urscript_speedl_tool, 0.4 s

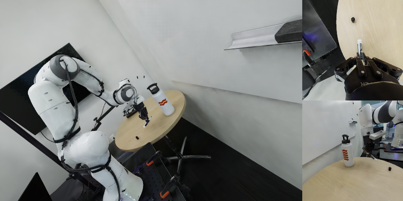R -358 500 914, -10 99 -7, 15 8 99, 16. Camera 598, -24 37 90, 84 55 0

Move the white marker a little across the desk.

speedl(in_tool([-0.002, -0.018, -0.043, 0.02, -0.68, 0.13]), a=5)
rq_move(255)
